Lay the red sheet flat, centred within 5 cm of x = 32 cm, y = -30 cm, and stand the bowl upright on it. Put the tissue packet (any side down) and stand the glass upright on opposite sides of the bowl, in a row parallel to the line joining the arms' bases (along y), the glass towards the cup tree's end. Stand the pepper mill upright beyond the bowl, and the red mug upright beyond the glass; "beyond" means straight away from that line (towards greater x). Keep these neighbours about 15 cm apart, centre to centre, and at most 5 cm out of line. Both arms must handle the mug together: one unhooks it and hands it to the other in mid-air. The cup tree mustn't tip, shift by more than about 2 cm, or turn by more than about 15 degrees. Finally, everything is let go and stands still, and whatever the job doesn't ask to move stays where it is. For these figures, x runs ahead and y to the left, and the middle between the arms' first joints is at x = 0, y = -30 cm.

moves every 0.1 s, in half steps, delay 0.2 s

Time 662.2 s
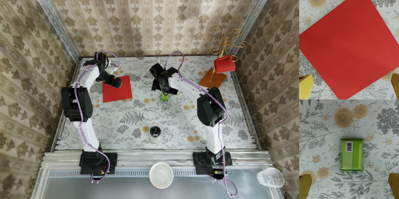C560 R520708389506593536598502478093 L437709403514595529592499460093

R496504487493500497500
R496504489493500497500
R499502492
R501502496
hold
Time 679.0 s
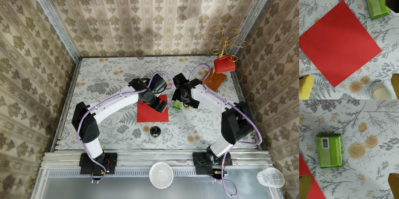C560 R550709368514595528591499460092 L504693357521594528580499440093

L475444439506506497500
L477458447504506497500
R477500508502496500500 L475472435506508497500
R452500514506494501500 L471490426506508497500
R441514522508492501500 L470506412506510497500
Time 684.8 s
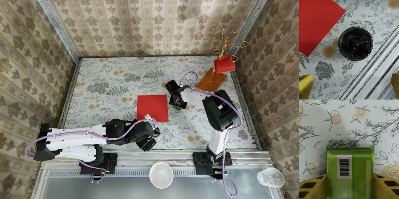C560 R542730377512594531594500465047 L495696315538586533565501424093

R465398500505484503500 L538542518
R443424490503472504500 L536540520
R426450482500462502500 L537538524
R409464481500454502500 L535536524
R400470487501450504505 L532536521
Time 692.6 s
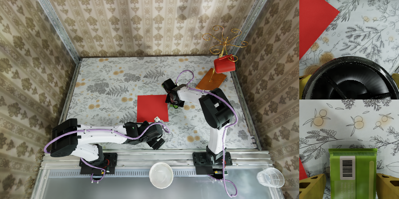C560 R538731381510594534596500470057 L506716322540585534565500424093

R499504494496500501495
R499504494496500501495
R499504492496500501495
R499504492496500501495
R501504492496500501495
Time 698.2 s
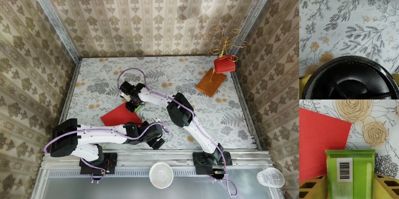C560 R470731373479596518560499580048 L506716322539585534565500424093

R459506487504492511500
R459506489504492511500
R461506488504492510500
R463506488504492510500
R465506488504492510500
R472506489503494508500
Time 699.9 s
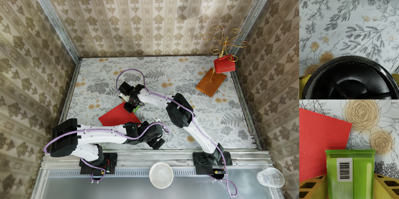C560 R467731372475595519558499581048 L506716322539586534565500424093

R490506492
R493508493
R495506493
R497506492
R495506493
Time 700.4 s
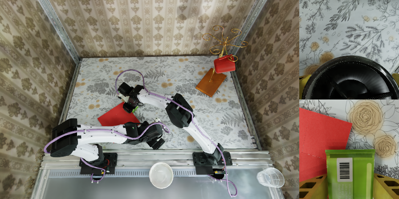C560 R465731372474594520558499582048 L506716322539586534565500424093

R497506492
R497508492
R497506492
R497506492
R497506492
R497506492
R497470492 L486466488
R495434493 L472432477
R512402490498500500500 L457396465
R529372489500504502500 L453376462500498500500
R556376494503510504500 L440408480499490504500
R570368504510516508500 L420454506498482511500
R557372510512516512500 L431494514499484516500
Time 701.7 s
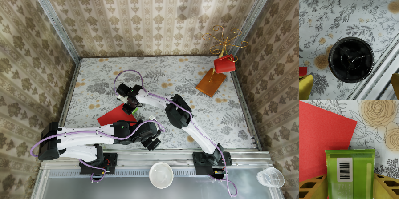C560 R466730368477596515556501583048 L500701317543584533564497424093

R556376517515518516500 L432510528498480514500
R563386524515522518500 L429520537496478513500
R583394522515526516500 L419524547496476511500
R584390528517530517500 L416526543494478511500
R576386531522530521500 L421526538492482512500
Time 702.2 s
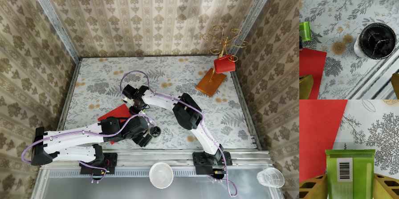C560 R477727361482598512558501582048 L489698320536587535572498430093

R576388529524530520500 L425528533490484512500
R578394527523530518500 L427528533490486510500
R580398529523530518500 L426528531490488510500
R582402530523530516500 L428526531490490510500
R584406528523530516500 L430526530489490508500
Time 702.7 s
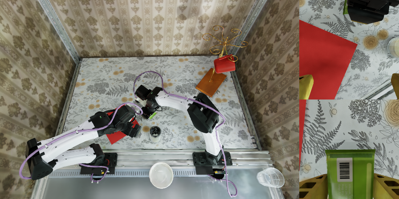C560 R496723357483598512567502574048 L470702331523590538586499449093

R586410528523530514500 L440524527489494508500
R587412523523528514500 L447524521491496506500
R587416523522528512500 L462518515490500504500
R589418521522528512500 L470518513492502503500
R589422519522528510500 L480516512492502503500
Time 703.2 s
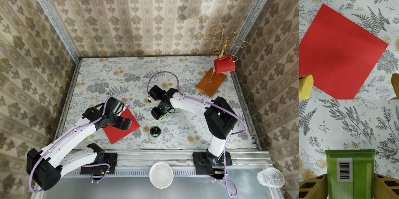C560 R513719354484598515575502566048 L456706339515592536592500462093

R592424517522530510500 L481518509492502503500
R594428514522528508500 L482518511492502503500
R597430512521528506500 L482516513494500501500
R597434508519528505500 L482516515494500501500
R598438503517526503500 L484516515494500501500
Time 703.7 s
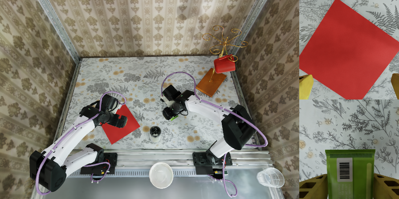C560 R528715352484597519582503557048 L450707341512593534594500466093

R591442500517522503500 L492512512
R583446498516518501500 L502508510
R569448498516514501500 L507506507500506498500
R559450500514512502500 L507506507
R553452501514512502500 L507506507
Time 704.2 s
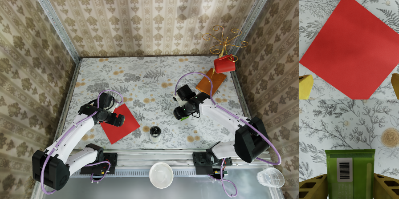C560 R543713351485596523588502547048 L446709343510594532595500468093

R551454501514510502500 L505506507
R539456501514508502500 L505506507
R536456500514508502500 L503504506
R533456500514508502500 L503502504
R536454500514508502500
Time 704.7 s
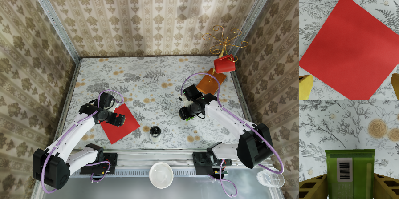C560 R549712350487596524590501543048 L447709343512594531594500467093

R537454502514510502500
R537454502514510502500
R536456500513510504500
R533458500513508504500
R526458500513506502500
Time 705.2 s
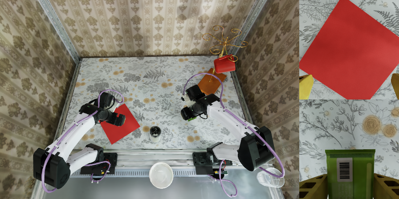C560 R552711350488596525591501541048 L447710344512594532594499466093

R520458501514504502500
R518458501514504502500
R517458503515506504500
R517458503515506504500
R515462504513506502500
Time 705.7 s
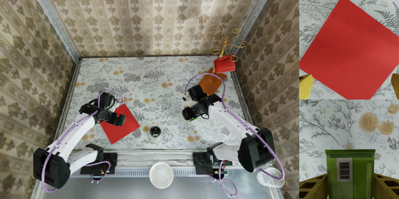C560 R554711349488596524591501541048 L447710344512594532594499466093

R511472504510504500500
R507480505508502501500
R504486510506502499500
R502488510
R499492508
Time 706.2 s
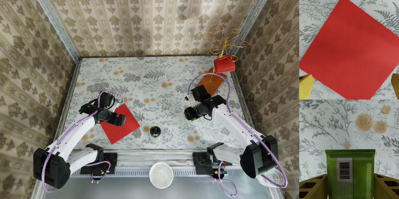C560 R556707349487595528592501539048 L447710344512594532594499466093

R499492508
R497492509
R497494507
R499496504
hold
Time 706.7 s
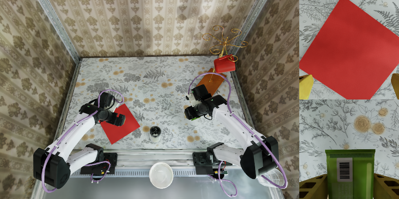C560 R556706349487595530592500538048 L447710344512594532594499466093

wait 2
L503522504
L505546507
L510566510
L514568520
L517562528508500499500
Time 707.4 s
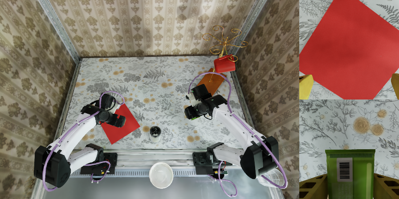C560 R556706350487594530592500538048 L447715343511595529594499466093

L518558531512500498500
L517550529513500496500
L515544528513500496500
L513532528514498498500
L513526526512498498500
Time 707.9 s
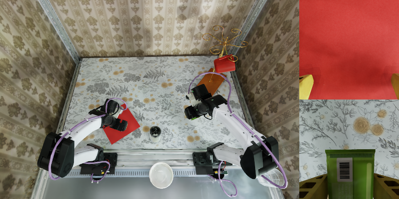C560 R556706350487594530592500538048 L447730342510596526594499466093

L511524518510500498500
L511520514508502497500
L510520510506502497500
L510520508
L533520517504510497500
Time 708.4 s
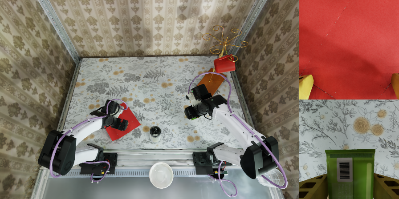C560 R556706350487594530592500538048 L448732345511595531594500467093

L557522527502520498500
L579522537502528498500
L591524535500532498500
L590526527498534498500
L589526521496534501500
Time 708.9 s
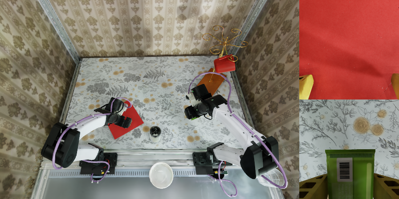C560 R556706350487594530592500538048 L453731350512594532593501462093

L588528517494536501500
L588528513494536501500
L587532511492536503500
L587536507490534504500
L587536507490534504500
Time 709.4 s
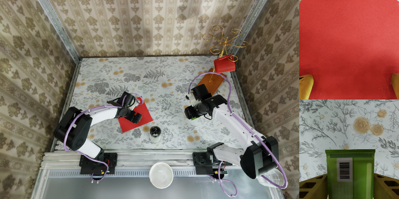C560 R556706350487595530592500538048 L470731360520593532584501446093

L584538504491532506500
L584540502489530506500
L585540499489530508500
L581540498489528508500
L578540495488528510500
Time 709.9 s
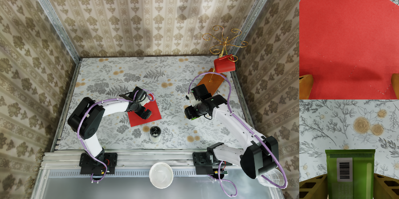C560 R556706350487595530592500538048 L487731368526592530574501433093

L576540495488528510500
L576540495488528510500
L550540483488522510500
L524540474488516512500
L504532467488512512500
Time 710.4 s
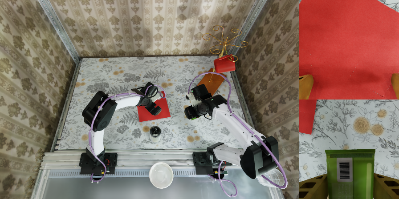C560 R556706350487595530592500538048 L503731374530592527565501424093

L502522467488510512500
L505496469488510510500
L505470469488510510500
L503440471490508510500
L506408479495508505500
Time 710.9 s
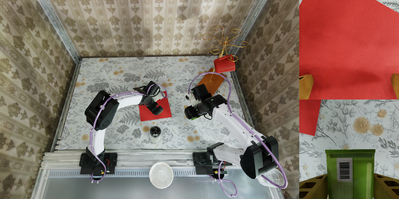C560 R556706350487595530592500538048 L504731373529593524563501422093

L512416486498508500500
L512430488502506498500
L512452486502506498500
L512466488500506498500
L515466491502506498500
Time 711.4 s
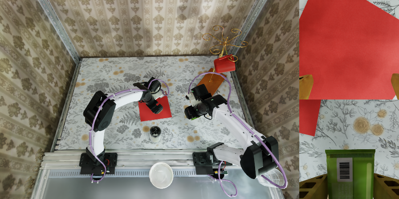C560 R556706350487595530592500538048 L503724372525595520562500422093

L517464493503506495500
L518466497505506495500
L512474498503504495500
L506484501
L502496502
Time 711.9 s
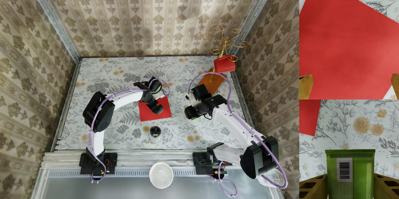C560 R556706350487595530592500538048 L504721370525595519561500421093

hold
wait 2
L499474492
L497444482
L496430478502500498500
L498416476
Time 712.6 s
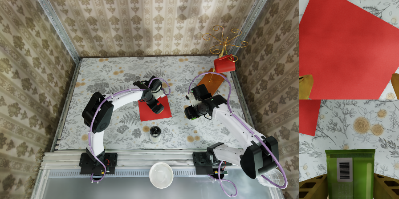C560 R556706350487595530592500538048 L504719370526595519560499420093

L493418471502496498500
L490420467
L489446473498494502500
L487446472498494502500
L484444466498492502500
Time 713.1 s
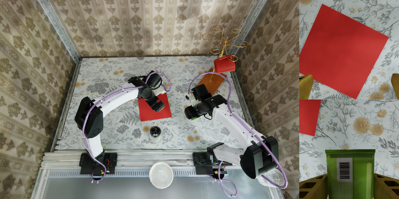C560 R556706350487595530592500538048 L505701365530593521558500419093

L485432462498492502500
L487444472500492500500
R477504506500496500500 L484446464502490500500
R455506510500492500500 L480456455500490502500
R447504513502490502500 L482460452500490502500
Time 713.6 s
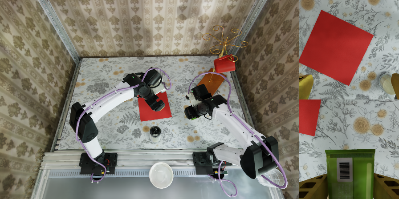C560 R556706350488595530592500538048 L505688359533592522558499418093

R436502517502490502500 L482466444504488499500
R429502522504490501500 L480474441506486499500
R415504525504490501500 L476492431506486499500
R413506523504490501500 L471512426504484501500
R415506525504490501500 L472528430504484501500
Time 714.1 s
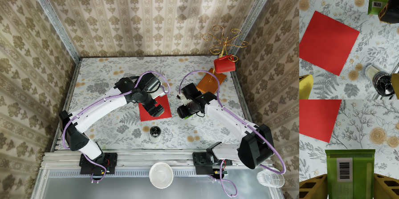C560 R546707352485595528589500546048 L504679348537590523557497418093

R415506527504490501500 L479534435508482501500
R415506525504490501500 L484538442510482496500
R413506523502488502500 L491542451513480494500
R412508521502488502500 L496544466513478492500
R414508521502488502500 L501542480513478492500
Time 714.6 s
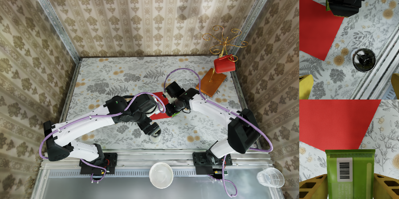C560 R529709356482595526583500555048 L499680327538590522556497417093

R414510519502488500500 L503538495511478492500
R414512517502486500500 L506532501511480492500
R414512517502486500500 L507528505511482492500
R415514515500486500500 L507528505511484494500
R415514515500486498500 L505528505511486494500
